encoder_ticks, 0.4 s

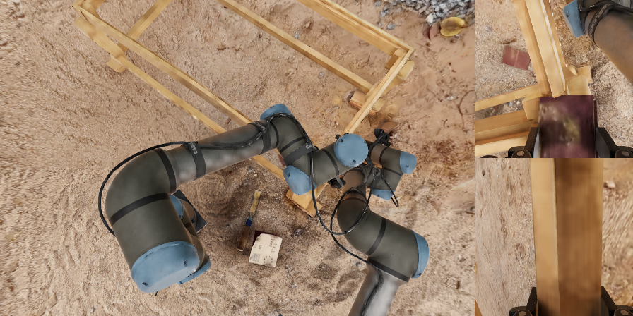R joints -66 -169 -58 -26 139 17, 737 120 122, -10 76 -64, 18 -62 -77, 53. L joints -102 -91 -111 -66 95 -8, 449 60 481, 7 6 -100, -7 -100 -6, 56. Camera 69 14 1554, 19 22 -96, 76 -65 0
1291,129,1383,1751,3627,2243,53,889,1009,783,1302,3126,1956,56

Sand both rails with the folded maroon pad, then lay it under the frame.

1291,129,1383,1751,3627,2243,12,891,986,802,1289,3128,1958,15
